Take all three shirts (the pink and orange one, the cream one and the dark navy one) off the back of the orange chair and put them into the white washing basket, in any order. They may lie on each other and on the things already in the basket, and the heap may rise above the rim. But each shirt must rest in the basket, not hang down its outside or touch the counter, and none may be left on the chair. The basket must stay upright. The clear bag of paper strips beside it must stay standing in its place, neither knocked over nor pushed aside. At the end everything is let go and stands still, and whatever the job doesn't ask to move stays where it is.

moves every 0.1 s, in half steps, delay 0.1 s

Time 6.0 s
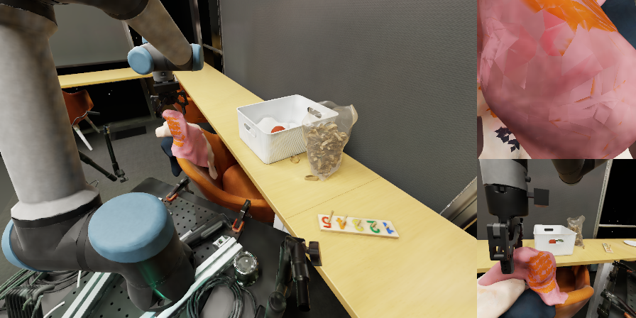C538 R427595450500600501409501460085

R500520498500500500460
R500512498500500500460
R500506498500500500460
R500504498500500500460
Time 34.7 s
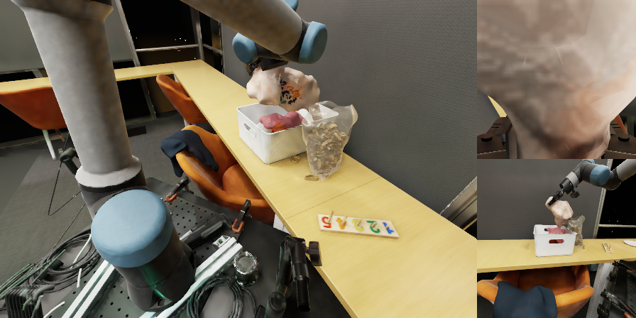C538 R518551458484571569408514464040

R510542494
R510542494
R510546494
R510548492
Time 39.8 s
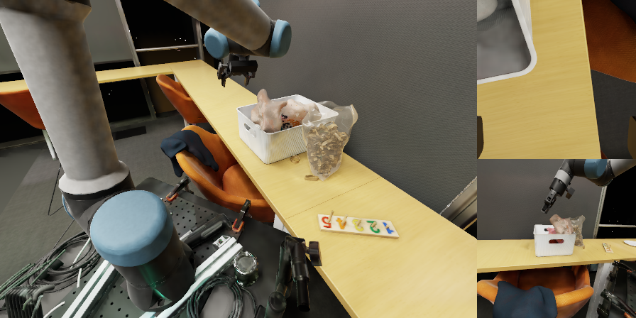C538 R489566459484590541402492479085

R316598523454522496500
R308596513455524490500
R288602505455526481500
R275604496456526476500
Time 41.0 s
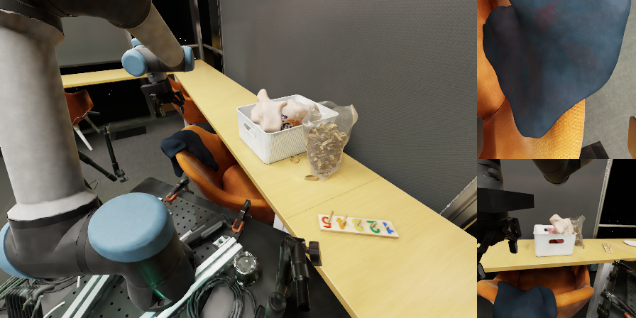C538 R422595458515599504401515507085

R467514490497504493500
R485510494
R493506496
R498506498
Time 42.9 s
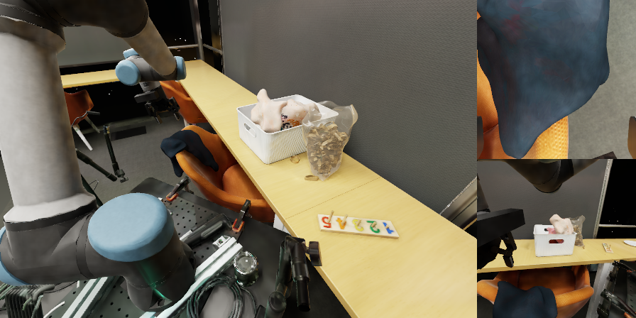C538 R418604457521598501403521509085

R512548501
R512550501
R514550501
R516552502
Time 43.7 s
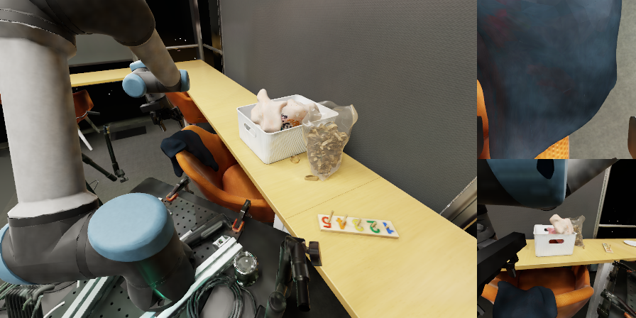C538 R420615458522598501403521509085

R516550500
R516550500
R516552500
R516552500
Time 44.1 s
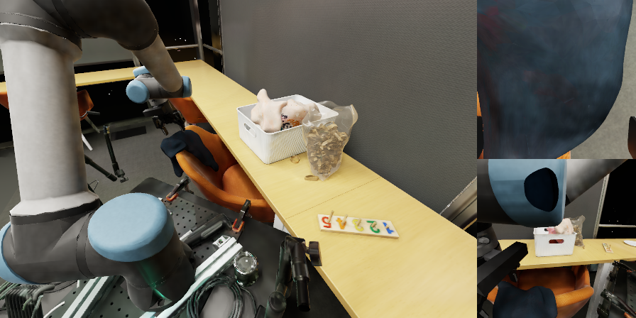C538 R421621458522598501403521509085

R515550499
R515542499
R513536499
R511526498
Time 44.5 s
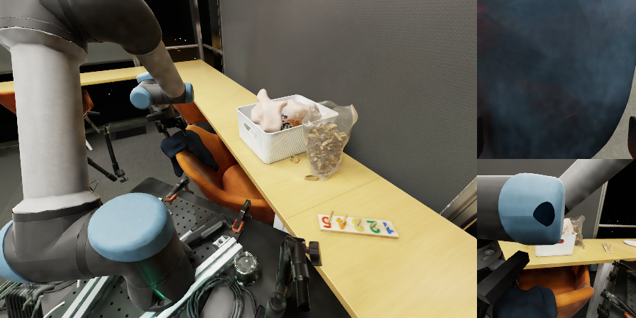C538 R422625458522598501403521509085

R509520498
R507514497500500498460
R507508497500500498460
R505506497500500498460
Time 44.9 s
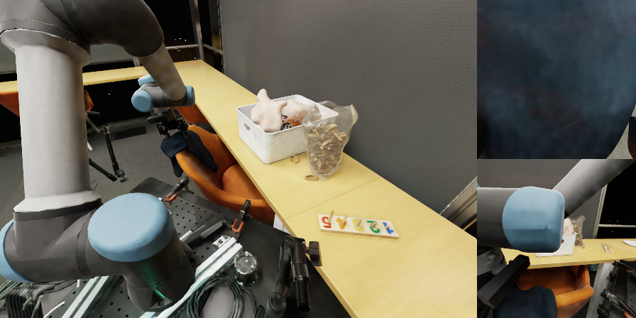C538 R423628458522598501403522509085

R505506497
R503504497500500500460
R501500494500500500460
R501500494500500500460
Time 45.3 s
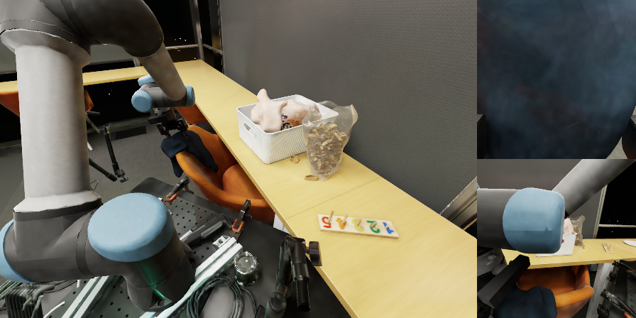C538 R423628458522597502403522509077

R501500494500500500460
R501500494498500500460
R501500496
R501500496
hold
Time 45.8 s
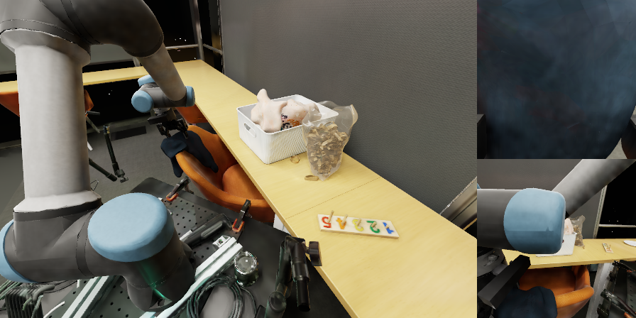C538 R423628458522597501403522509076

hold
R493464496
R485428494
R467388490
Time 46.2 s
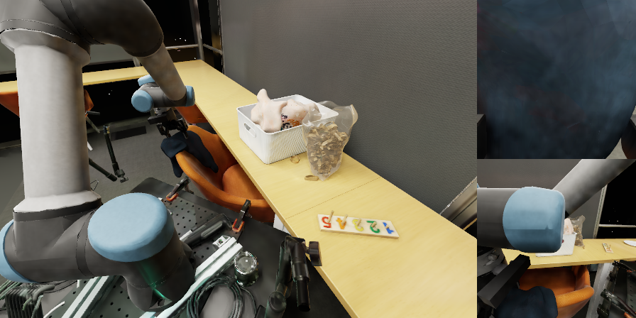C538 R423626457523597501403522509076

R452356487
R440336484
R450366486
R444360485
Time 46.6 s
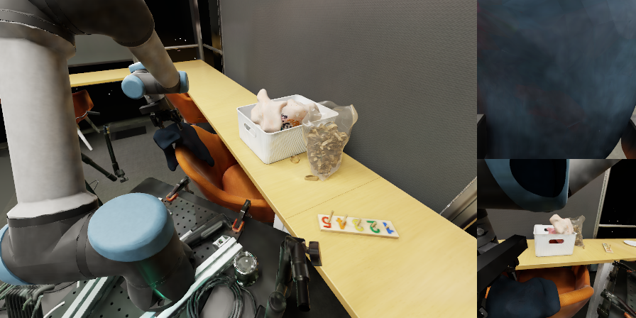C538 R417610455523597500403523508076

R440352484
R434338483
R446368486
R446358486
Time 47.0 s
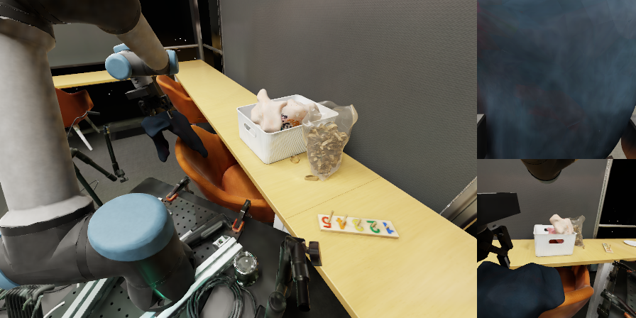C538 R411594453523597500403523508076

R446350484
R454330487
R465362490
R475350492
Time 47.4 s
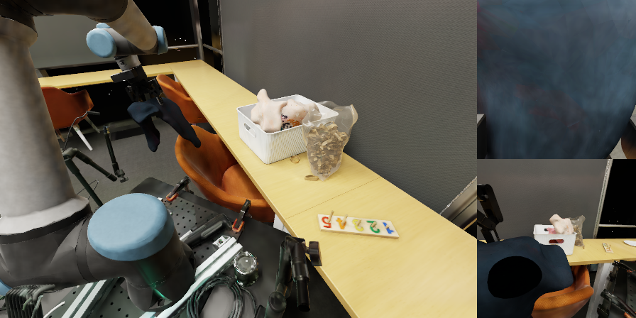C538 R405577452523597500403523508076

R492342498508500508490
R505326503513500515490
R507358506513500515490
R528352513521498525490
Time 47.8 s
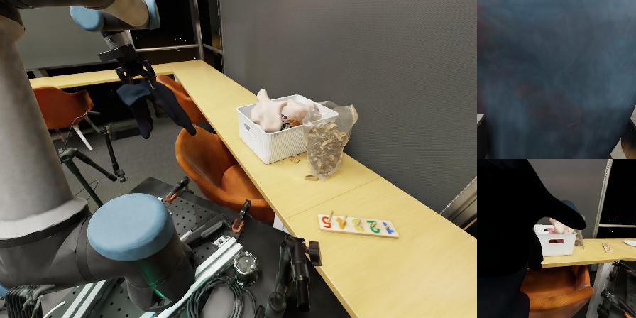C538 R404559451520598503402519509076

R543350518527498535490
R568342526535496545490
R560374524530498538490
R576372528532498540490
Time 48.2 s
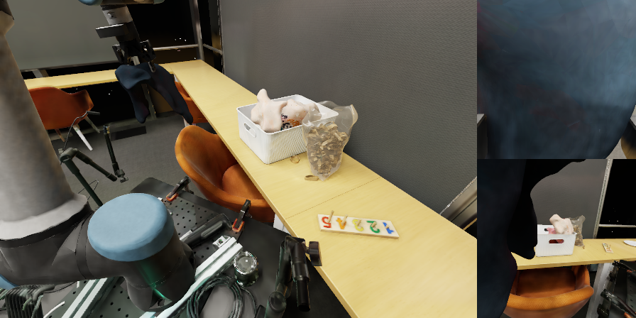C538 R409543454505599513401504509076

R588372526533498543490
R605362524538496548490
R588390518530498538490
R595384516529498533490
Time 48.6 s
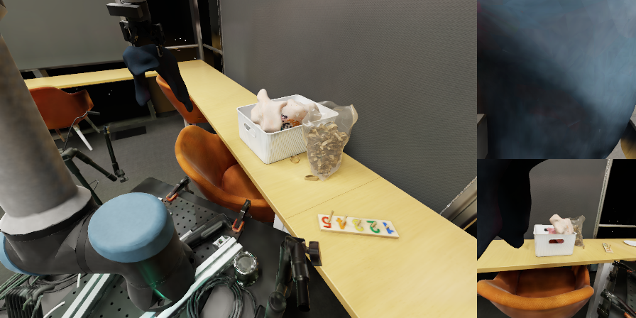C538 R419528457488596525401485508076

R601378515526498531490
R581404513520498521490
R559426510515498516490
R538454505510500509490
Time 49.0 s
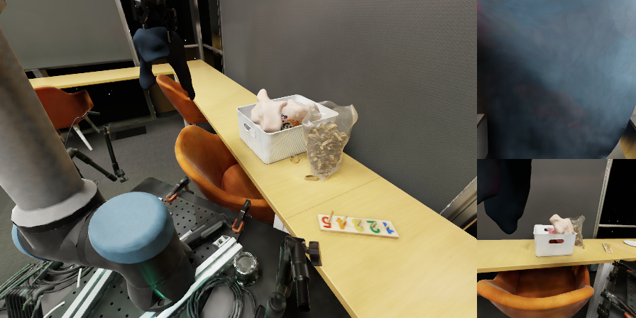C538 R428518458478592533403474506076

R520472503505500503490
R512482501
R506488501
R504490501
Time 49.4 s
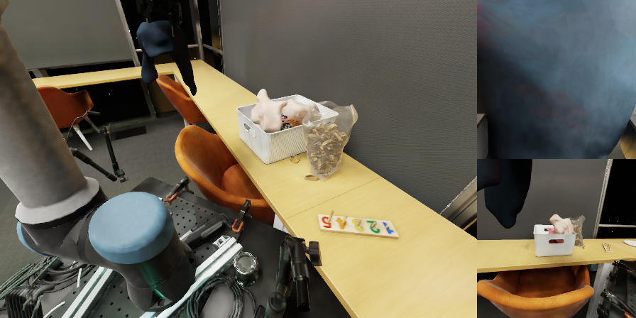C538 R432514459475590535404472505075

R502494500
hold
hold
hold
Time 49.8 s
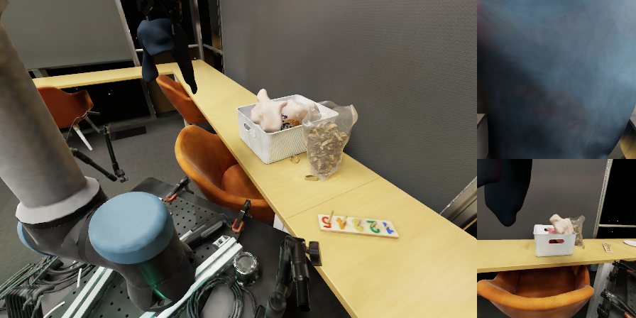C538 R432513459475590536404472505075

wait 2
R512502509
R554500533
R618500566
R696504601496500499490
R779510624
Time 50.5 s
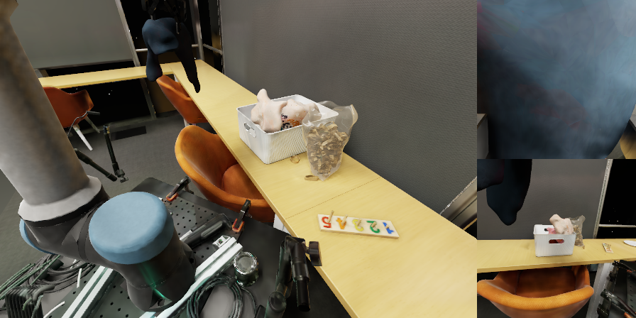C538 R440512464476590536404472504075

R740512600
R797522599
R725520566
R788532560
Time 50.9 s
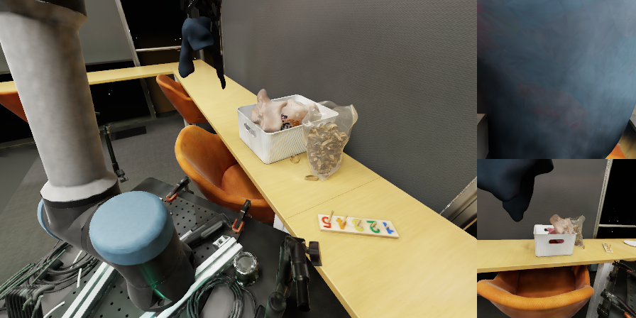C538 R468513475476591535404473505075

R722528541
R786540531
R724534519
R779546502
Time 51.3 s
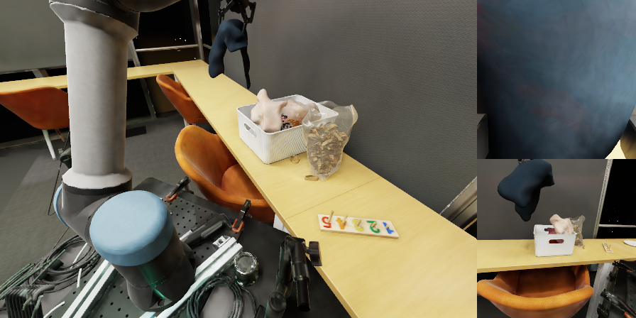C538 R502517482476591535404473505075

R714540496
R755550479
R768558461502500502490
R716550463
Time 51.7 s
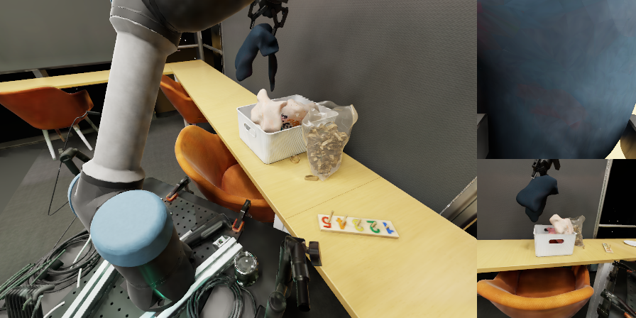C538 R527520481476591535404473505075

R705550457
R659542461
R610532470
R570522481
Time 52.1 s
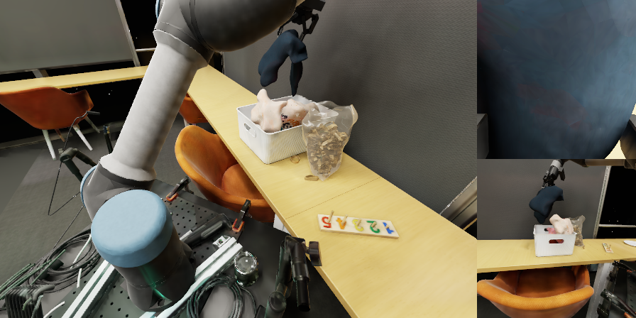C538 R554526476476590535404472505075

R537516490
R519510496
R509508498
R504508499
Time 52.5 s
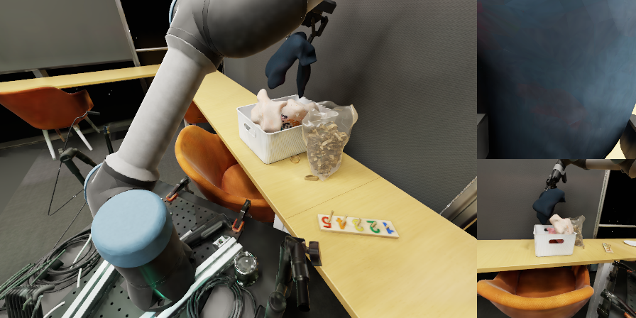C538 R558527475476590535404472505075

R502506498
R502506500
R500504500
hold
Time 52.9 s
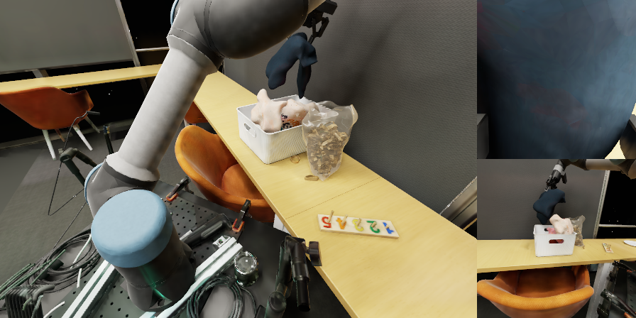C538 R559528475475590535404472505075

hold
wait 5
R500510500
R500522498
R501532496
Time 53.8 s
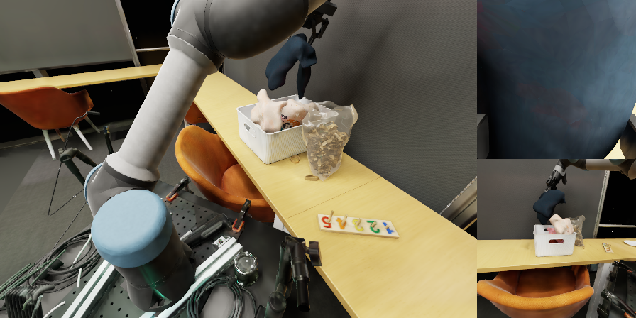C538 R559529475475590535404472505074

R501538494
R503540495
R503542495
R503534495
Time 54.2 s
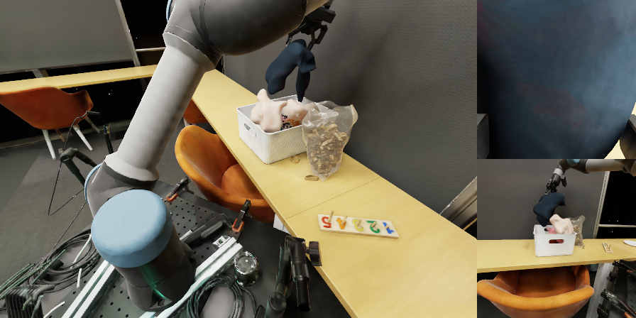C538 R559534474475590535404471505074

R503534495
R503536495
R504538493
R504540493
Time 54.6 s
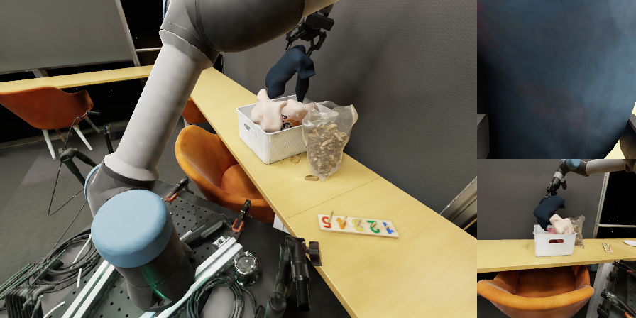C538 R559539474475590535404471505074

R504542493
R504542493
R503534495
R503534495
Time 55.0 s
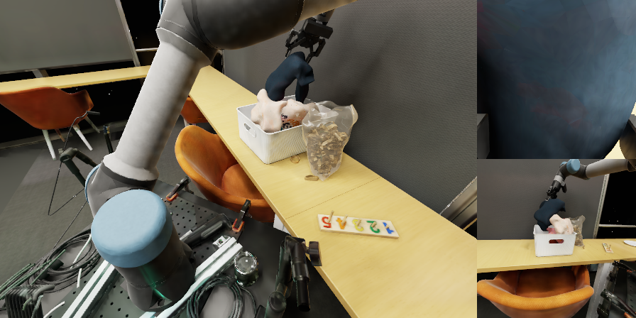C538 R559545473475590535404471505074

R503534495
R503538495
R504540493
R506542493
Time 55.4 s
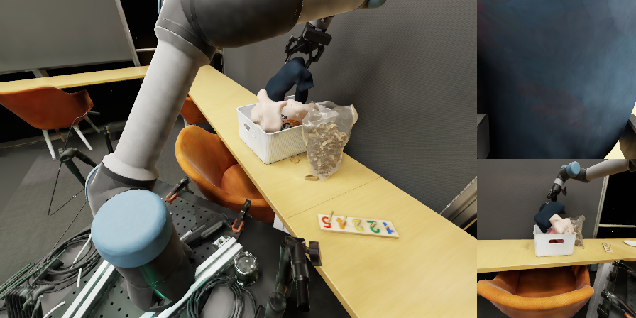C538 R559549473475590535404471505074

R506542493
R505534495
R503530495
R503526495
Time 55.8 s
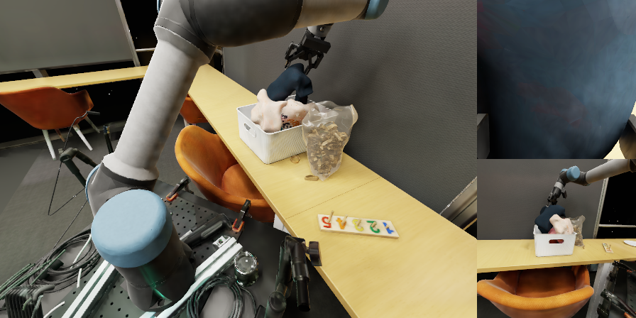C538 R560555472475590535404471505074

R503518497502500500514
R503508497502500500511
R503502497502500500511
R503496497502500500512
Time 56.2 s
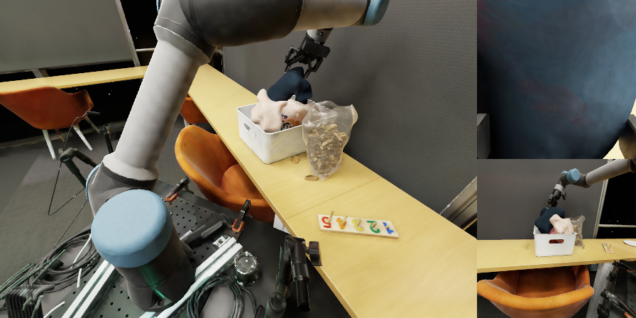C538 R560558472475590535404471505073

R503492497502500498512
R503490497
R506470493
R509452488
